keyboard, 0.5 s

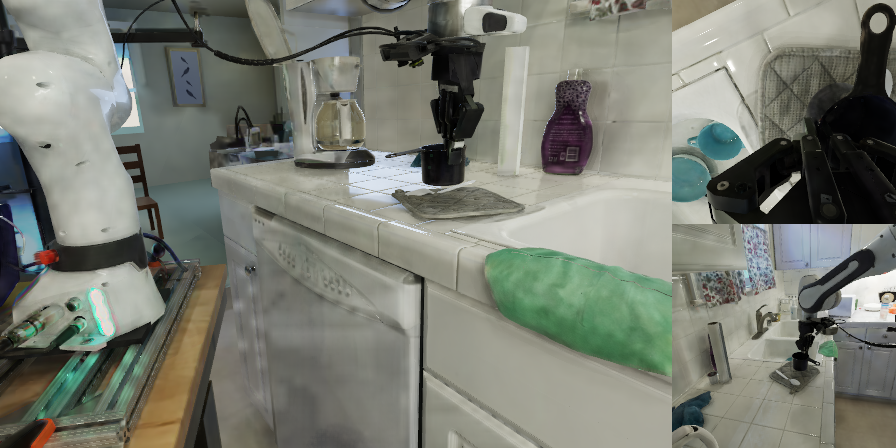R 183 90 660, 1 100 8, -18 -8 98, 4. Camera 185, -1 29 96, 100 5 0

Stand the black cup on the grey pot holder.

> d3 f31 s1 x4
